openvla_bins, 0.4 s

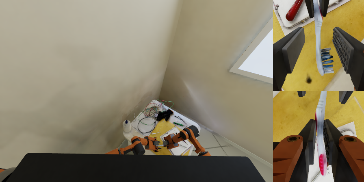R 242 460 794, -11 63 77, -17 -78 61, 10. L 192 463 791, 63 47 62, 3 78 -62, 38. Base. Camera 974, -1 -72 -70

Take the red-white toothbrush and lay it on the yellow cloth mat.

128 128 128 128 128 128 0 130 129 131 130 128 128 0 128 128 128
